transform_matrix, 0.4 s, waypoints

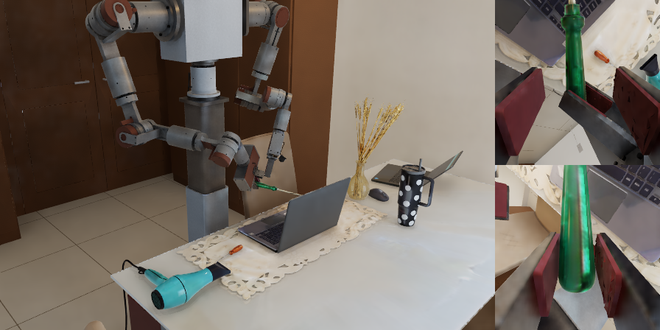R 296 4 214, -19 60 -78, 36 -69 -62, 22. L 318 49 249, 7 -44 -90, 66 -66 37, 45. Base. Camera 1423 -1159 882, -67 66 -34, 70 71 0
right matrix: 0.913 0.364 -0.186 0.296 0.399 -0.694 0.600 0.004 0.089 -0.621 -0.778 0.214; gripper: 0.022
left matrix: 0.749 0.659 0.070 0.318 0.618 -0.655 -0.435 0.049 -0.241 0.369 -0.898 0.249; gripper: 0.045
base: 0.000 0.000 0.000

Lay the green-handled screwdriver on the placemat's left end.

right matrix: 0.913 0.364 -0.185 0.296 0.398 -0.695 0.598 0.004 0.088 -0.620 -0.780 0.214; gripper: 0.018
left matrix: 0.747 0.661 0.073 0.318 0.620 -0.652 -0.438 0.042 -0.242 0.372 -0.896 0.229; gripper: 0.046
